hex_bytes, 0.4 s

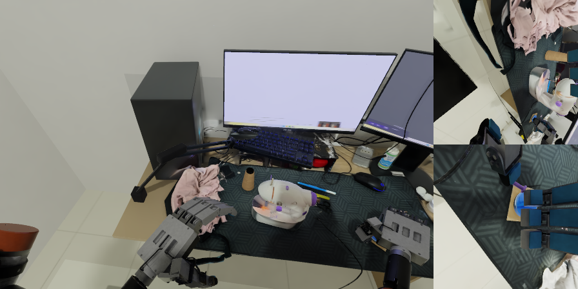R 525 707 322, 5 100 2, -96 6 -29, 12, tips -99 -68 134, -90 -98 127, -59 -104 114, -34 -120 111. L -22 589 216, 42 91 0, 10 -5 99, 145, tips -105 36 147, -158 206 126, -127 221 126, -95 235 127. Base. Camera 743, -1 66 75, 100 1 0

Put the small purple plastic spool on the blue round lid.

7F273F8057F27EC710EB380080080080080080080080080080080080080080080080080080000E800800800800800800800800800800800800800800800
